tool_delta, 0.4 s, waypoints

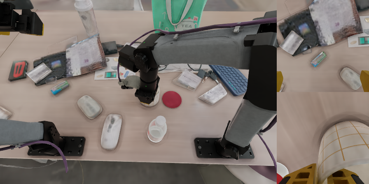R 27 489 257, -1 100 -9, 33 8 94, 8. L -351 254 365, 0 89 46, 100 2 -2, 93. Camera 550, -1 86 51, 100 1 0

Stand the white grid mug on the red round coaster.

R495517466501506571492 L500500500
